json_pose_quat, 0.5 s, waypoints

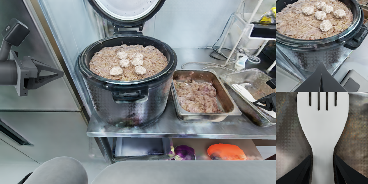R 520 -563 29, 57 31 -76, 47 -88 -1, 35. L 358 273 340, 59 -64 -50, -74 -68 0, 0. Base. Camera 65 61 569, 70 0 -71, 0 -100 0
{"right": {"position": [0.520, -0.563, 0.029], "rotation": [0.087, -0.911, -0.226, -0.334], "gripper": 0.035}, "left": {"position": [0.358, 0.273, 0.340], "rotation": [0.200, 0.792, -0.348, 0.459], "gripper": 0.000}, "base": [0.000, 0.000, 0.000]}

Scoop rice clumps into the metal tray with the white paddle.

{"right": {"position": [0.516, -0.565, 0.076], "rotation": [0.081, -0.914, -0.223, -0.328], "gripper": 0.023}, "left": {"position": [0.358, 0.270, 0.336], "rotation": [0.201, 0.791, -0.352, 0.459]}}
